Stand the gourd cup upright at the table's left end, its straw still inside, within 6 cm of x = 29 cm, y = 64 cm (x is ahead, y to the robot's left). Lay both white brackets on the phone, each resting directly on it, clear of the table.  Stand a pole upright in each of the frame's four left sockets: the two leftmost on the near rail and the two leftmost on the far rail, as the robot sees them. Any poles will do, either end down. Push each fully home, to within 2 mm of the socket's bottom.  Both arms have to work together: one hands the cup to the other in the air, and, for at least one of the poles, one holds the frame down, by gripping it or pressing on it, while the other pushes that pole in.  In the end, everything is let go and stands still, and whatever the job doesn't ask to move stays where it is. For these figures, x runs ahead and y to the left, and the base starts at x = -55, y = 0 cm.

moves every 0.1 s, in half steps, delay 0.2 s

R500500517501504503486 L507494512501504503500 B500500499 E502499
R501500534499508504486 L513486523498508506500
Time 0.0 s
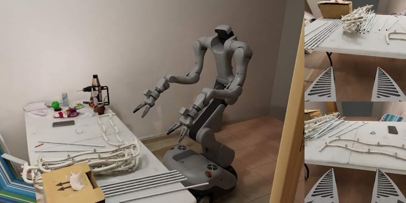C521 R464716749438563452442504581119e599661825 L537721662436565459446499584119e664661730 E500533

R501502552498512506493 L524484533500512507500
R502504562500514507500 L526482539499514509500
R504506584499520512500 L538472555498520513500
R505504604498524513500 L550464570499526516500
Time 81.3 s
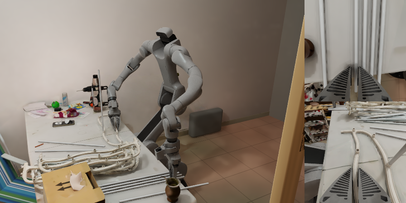C521 R429737717521571433404502472015e466640838 L529735569504600501469500595019e562609622 E500533

hold
L499498502500500500481
L499498502500500500481
L499500502500500500492
L500500500500500500492
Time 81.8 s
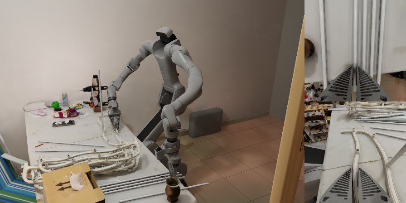C521 R429737717521571433404502472015e466640838 L529735569504600501469500595008e563609622 E500533

L500500500500500500492
L506492502
L514484505
L523474509499500502492
L530468513498500503492
L529474518497500508492
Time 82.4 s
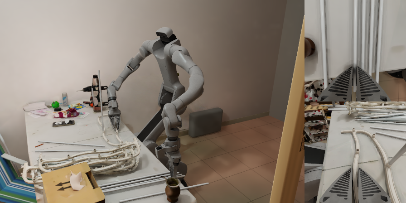C521 R429737717521571433404502472015e466640838 L530730570501600501469499595008e568605623 E500533

L523482523495500511492
L522492527495502511492
L529500532497504508492
L529504529497502508492e559502531
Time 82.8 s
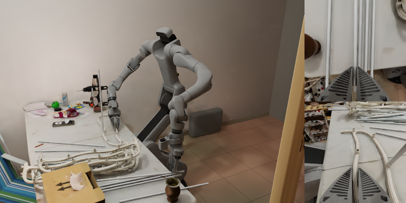C521 R429737717521571433404502472015e466640838 L529724572490599497468499595008e579600626 E500533

L527506531497502508492e565524537
L530518555502500508492
L521512551499500512492
L503498556494500523492
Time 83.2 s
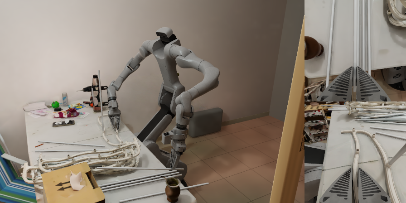C521 R429737717521571433404502472015e466640838 L530720575480598493468501595008e592599634 E500533

L492488565493500532492
L486488578494502534492
L473482576491502535492
L458474573490500537493
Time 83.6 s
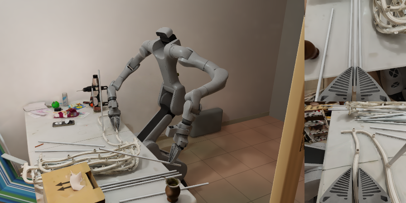C521 R429737717521571433404502472015e466640838 L526715587457589486470500595008e610606651 E500533

L450470570490500537493
L448468566489500538493e542544606
L445468567489502538493e530542605
L440468573490502539493
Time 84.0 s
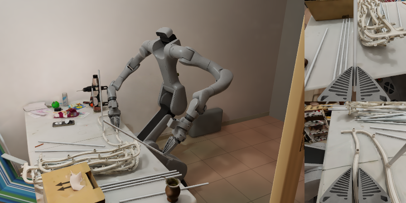C521 R429737717521571433404502472015e466640838 L516710601435574480471500596007e620613671 E500533

L440468573490504539493
L444472575490504539493
L444474578490506539493
L445480581490508539493
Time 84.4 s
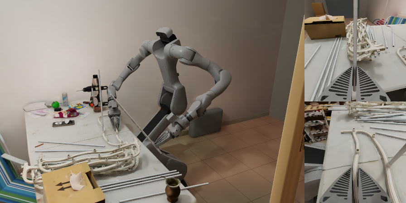C521 R429737717521571433404502472015e466640838 L505705615419554479474499597007e623620685 E500533

L444482583491510538493
L440486588491512538493
L438490591491514538493
L431494586494512534493
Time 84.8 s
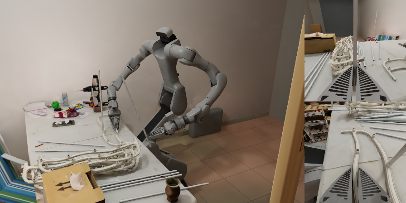C521 R429737717521571433404502472015e466640838 L494703633406529483482498598007e618629695 E500533

L425496582494512530493
L414498577494512523493
L407498570495510518493
L399498559497506512493
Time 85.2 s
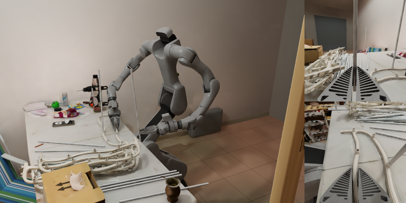C521 R429737717521571433404502472015e466640838 L480705651401509492492499600007e608642698 E500533

L395500552498504506493
L391502547
L390504544501502503493
L389504543
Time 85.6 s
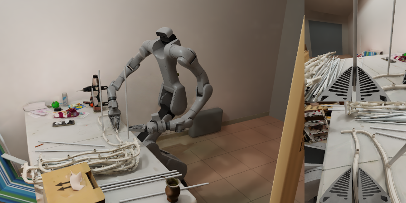C521 R429737717521571433404502472015e466640838 L459706663400504496496500600007e596651699 E500533

L389506543499504502493
L391504542
L395502540502504501493
L414506534
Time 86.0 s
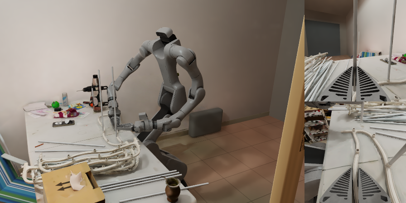C521 R429737717521571433404502472015e466640838 L435708673400504498498500600007e582658700 E500533

L435512524
L464516514
L486514507
L494508505
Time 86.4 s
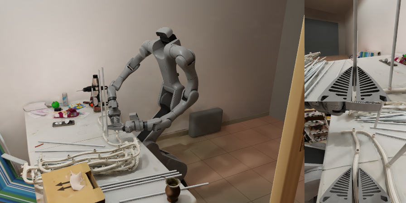C521 R429737717521571433404502472015e466640838 L425711677400504499499499600007e574661699 E500533

L495500504
L497496505
L497498505
L497498505
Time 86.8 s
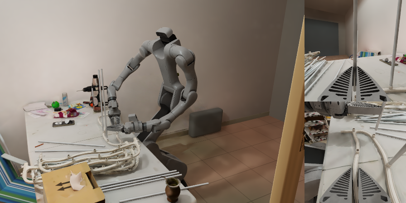C521 R429737717521571433404502472015e466640838 L425712676400504499499499600007e572662698 E500533

L497496505
L498498506
hold
hold
hold
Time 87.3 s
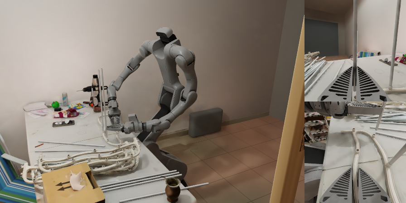C521 R429737717521571433404502472015e466640838 L425712677400503499499499600007e572662698 E500533

hold
L502506501499500502507
L503514502
L505520503
L505522503
L503520502
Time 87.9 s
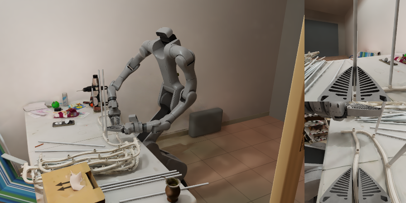C521 R429737717521571433404502472015e466640838 L425715678400503499499500600007e570662697 E500533

L500518500
L500518500
L501518498
L500520500
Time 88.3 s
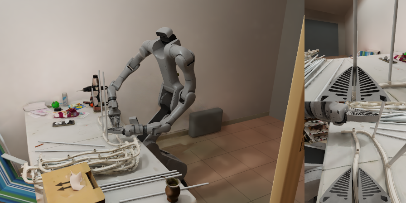C521 R429737717521571433404502472015e466640838 L426718678400503499499500600007e568663695 E500533

L499524497
L499520497
L499516497
L498508499
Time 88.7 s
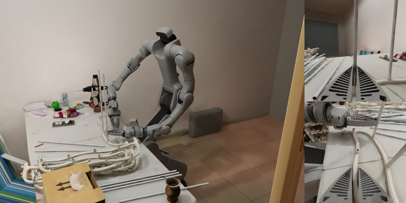C521 R429737717521571433404502472015e466640838 L426723678400503499499500600007e565664693 E500533

L500506500
L503506499
L503504499498500499496
L501504498
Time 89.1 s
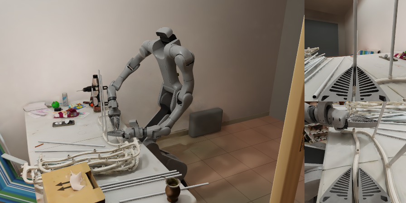C521 R429737717521571433404502472015e466640838 L425723678400502499499500600004e563664692 E500533

hold
hold
hold
L500502500500500500507
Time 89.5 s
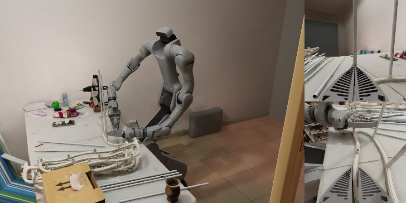C521 R429737717521571433404502472015e466640838 L426724678400503499499501600000e563664692 E500533

hold
L500500500
L500502500
L500504500
